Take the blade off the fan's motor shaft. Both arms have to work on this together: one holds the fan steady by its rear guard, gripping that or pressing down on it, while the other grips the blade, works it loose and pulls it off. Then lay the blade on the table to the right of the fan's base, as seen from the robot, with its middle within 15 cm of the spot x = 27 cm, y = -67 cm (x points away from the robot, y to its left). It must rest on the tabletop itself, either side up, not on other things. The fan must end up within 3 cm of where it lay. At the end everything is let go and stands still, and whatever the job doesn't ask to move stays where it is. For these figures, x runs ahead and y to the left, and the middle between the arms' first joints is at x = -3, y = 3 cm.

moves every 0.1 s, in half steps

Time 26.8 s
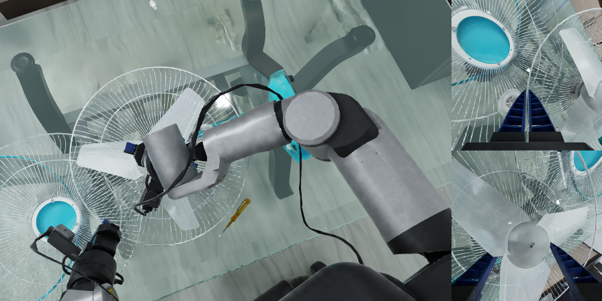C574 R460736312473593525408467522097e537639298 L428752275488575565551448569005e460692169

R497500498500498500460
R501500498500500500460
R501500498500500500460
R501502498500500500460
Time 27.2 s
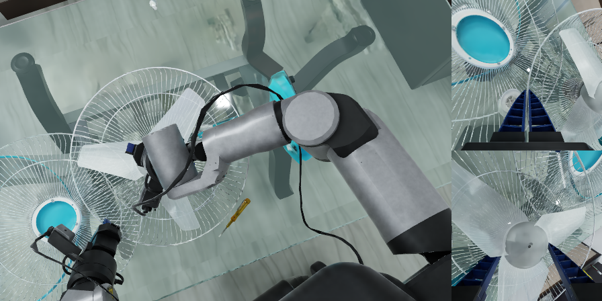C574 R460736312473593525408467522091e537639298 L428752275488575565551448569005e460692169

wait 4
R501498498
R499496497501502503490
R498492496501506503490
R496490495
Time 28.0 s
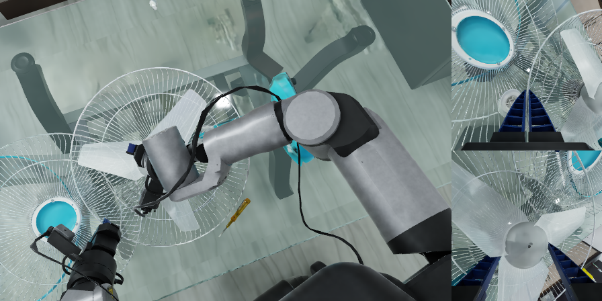C574 R460736312473593526409466524091e537639298 L428751276488575565551448569005e460692169

R494486494501506503490
R492484493501506505490
R489480491500506507490
R488476493500508507490
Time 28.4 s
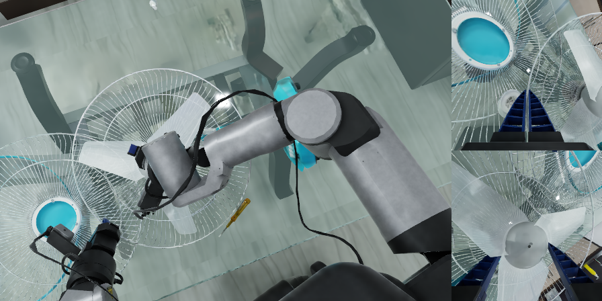C574 R461734310473592528411465529091e537638298 L428751276488575565551448569005e460692169

R487472490501504505490
R486472492
R488478497
R490486501
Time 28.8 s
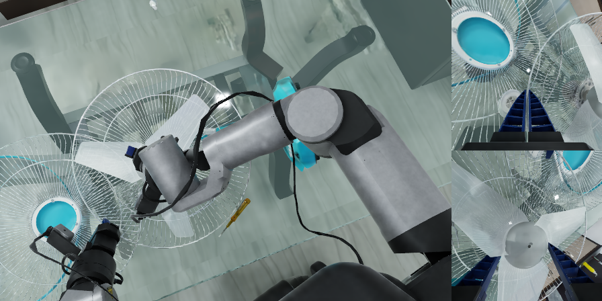C574 R460731309472592529411464529091e537637298 L428751276488575565551448569005e460692169

R490490501
R489490503
R491490504
R492492502
R492492502
R492494502
R495496501
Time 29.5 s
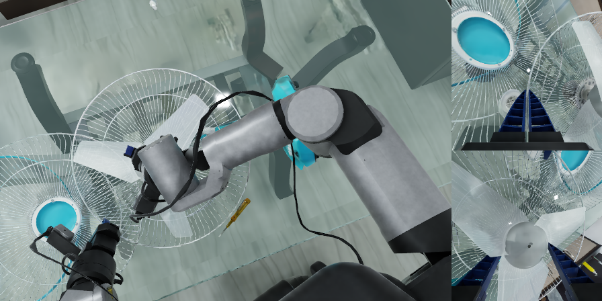C574 R460731309472591529412463529091e537637298 L428751276488575565551448569005e460692169

R496496502
R496496502
R496498502
hold
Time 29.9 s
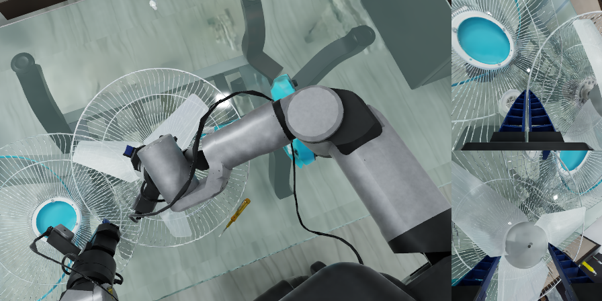C574 R459730309471591529412463529091e537636298 L428751276488575565551448569005e460692169

hold
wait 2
R499490495
R499480490
R497474485
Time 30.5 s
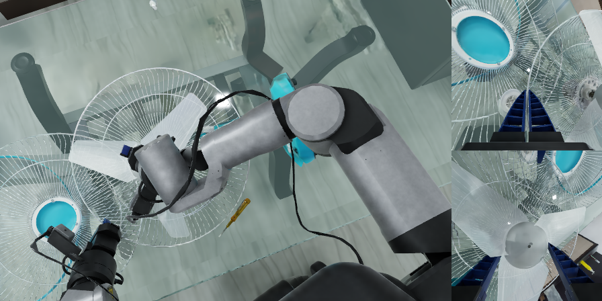C574 R458727308470591530412462529091e537635298 L428752276488575565551448569005e460692169

R503478483
R508494486
R507492488
R507486483
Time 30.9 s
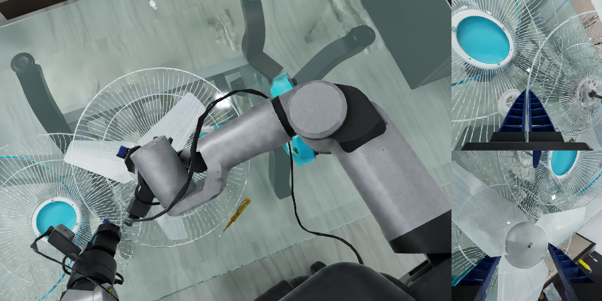C574 R457723306470591530412462529091e536633299 L428752276488575565551448569005e460692169

R506492485
R509502492
R512508495
R510508494
R510508494
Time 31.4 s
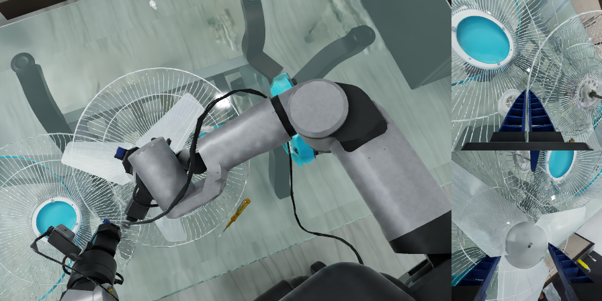C574 R457722305470591530412461529091e536632299 L428752276488575565551448569005e460692169

R510508494
R509508496
R506506497
R505504499
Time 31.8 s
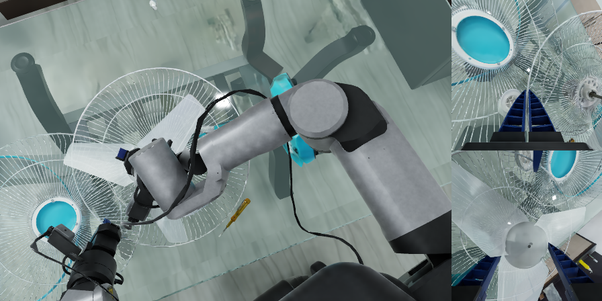C574 R458722305471591529412462529091e536632299 L428752276488575565551448569005e460692169

hold
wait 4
R503496511498508503490e509502505
R513484545492528509490e528504516
R531464590485554519490e555508529
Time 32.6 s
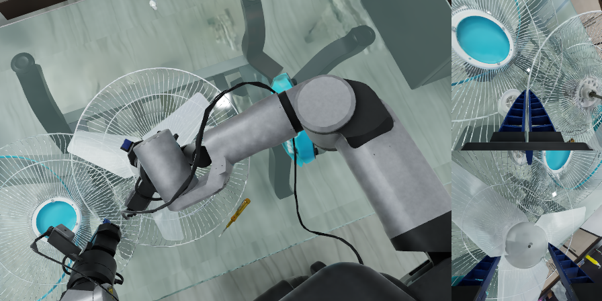C574 R460720311471591529419460543091e541633301 L428752276488575565551448569005e460692169

R558450635481580526490e580510537
R591440670480598530490e599508536
R627434689482608531490e613506533
R663428694486610531490e622500524
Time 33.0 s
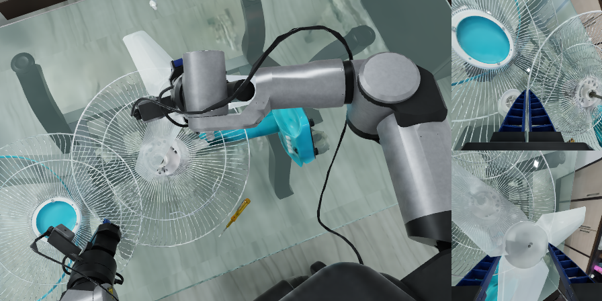C574 R482708345475590537479458588091e561634308 L428752276488575565551448569005e460692169

R688424682491608532490e625494515
R695422659496600530490e615488504
R680426625500584523490e597484496
R646440587502562517490e573484494
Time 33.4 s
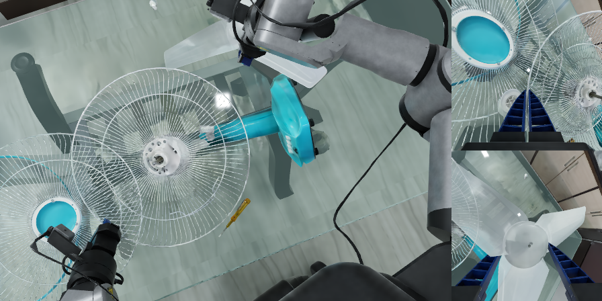C574 R519693374487587548546463581091e582632309 L428752276488575565551448569005e460692169

R588460551503536511490e545488494
R535484520501514505490e518496497
R504496505
hold
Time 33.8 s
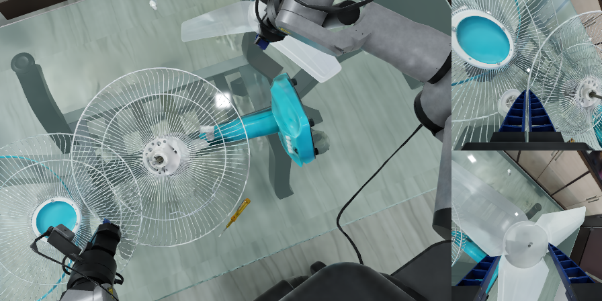C574 R527690379490586549556464575091e587631308 L428751276488575565551448569005e460692169

R497496501
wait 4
R514520504497508501490e503506499
R557576512490528506490e513524494
R624650516481556510490e529546486
R696708505474578508490e542562476
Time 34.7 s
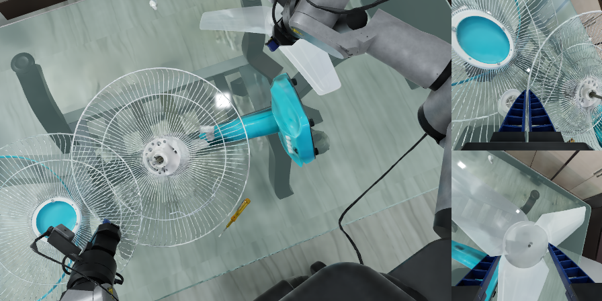C574 R543709382496590544578475558091e590636306 L428751276488575565551448569005e460692169

R757730482476594505490e551570467
R674642478488558497490e535544476
R695628458492558493490e538540471
R751642442500580496490e548548461
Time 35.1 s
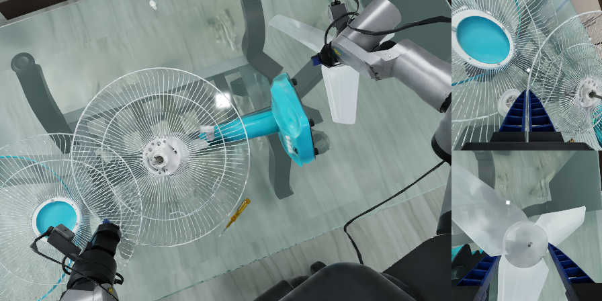C574 R585742377514593535597480512091e598646301 L428751276488575565551448569005e460692169

R712606440495554488490e539534469
R680572436500544488490e533526471
R679562437507550492490e531526470
R675548428499540486490e528522472
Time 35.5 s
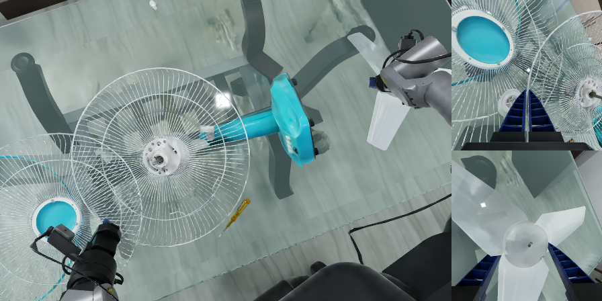C574 R625757364533591527593473476091e605652295 L428751276488575565551448569005e460692169

R571518469500516493490e511510488
R510506494
hold
hold
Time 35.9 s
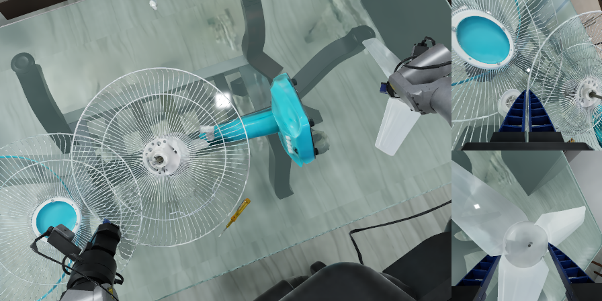C574 R630759362535590525592472472091e606654293 L428751276488575565551448569005e460692169

hold
R501504503
R499508502
R500508500
R503508499
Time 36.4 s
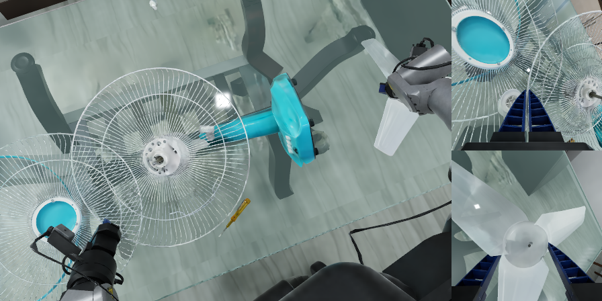C574 R630760362535590525592472472091e605655293 L428751276488575565551448569005e460692169

R503508499
R500510500
R500510500
R501506498
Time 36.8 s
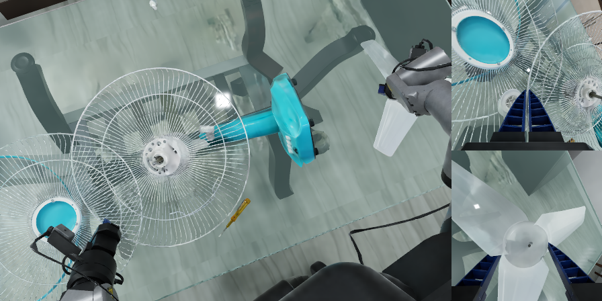C574 R630762362535590525592472472091e603656293 L428751276488575565551448569005e460692169

hold
hold
hold
hold
R501502498500500500514
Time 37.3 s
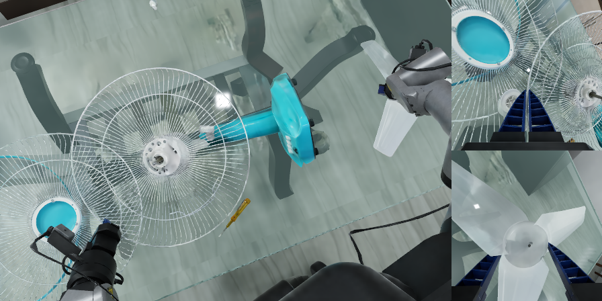C574 R630762362535590525592472472092e603656293 L428751276488575565551448569005e460692169

R500500500500500500511
R501500498500500500509
hold
hold
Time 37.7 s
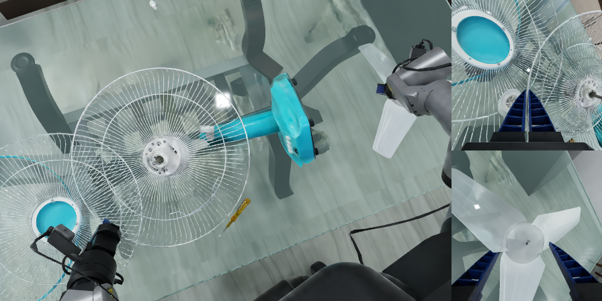C574 R630762362535590525592472472101e604656293 L428751276488575565551448569005e460692169

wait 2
R495490497
R491480495
R496484495
R497484494
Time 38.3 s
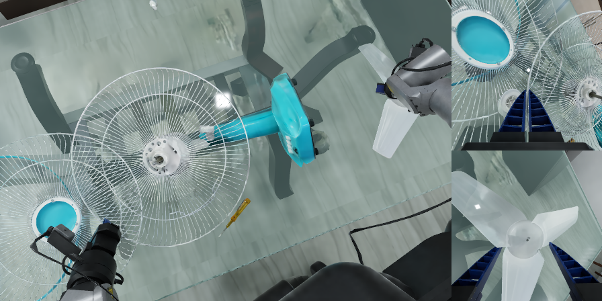C574 R628759361535590525592472472101e607653293 L428751276488575565551448569005e460692169

R493478492
R491474495
R490474494
R492478493
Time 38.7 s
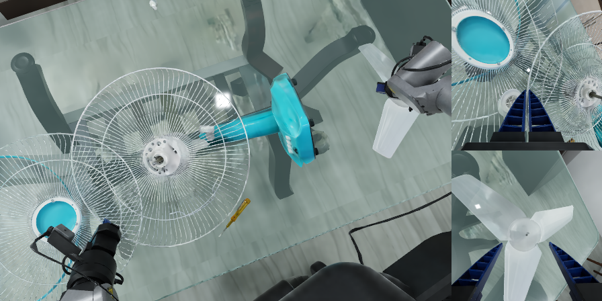C574 R627754360535590525592472472101e612648292 L428751276488575565551448569005e460692169

R491476495
R490474494
R489472496e520488489
R490474494e520492486
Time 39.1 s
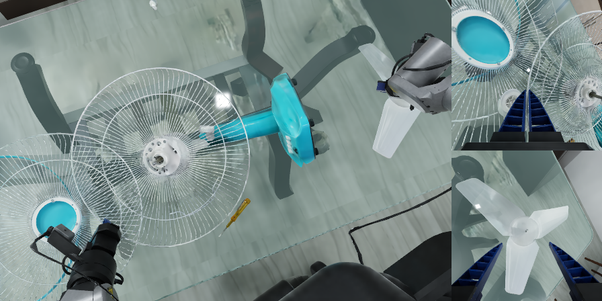C574 R625749358536590525592471472101e615645292 L428751276488575565551448569005e460692169

R486474492
R493484496
R497494501
hold
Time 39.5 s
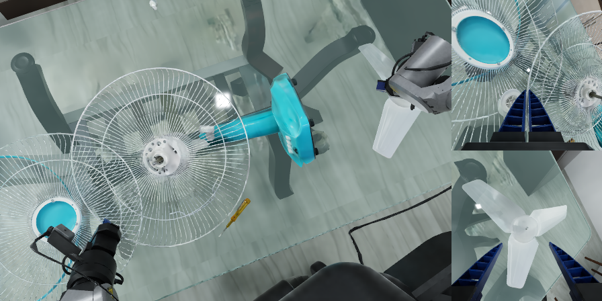C574 R624746358535590525592472472101e617643290 L428751276488575565551448569005e460692169

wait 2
R497502498500496500500e504500498
R486510492499484502500e510502490
R473522482498470503500e520502481
R460528470498458503500e528504472
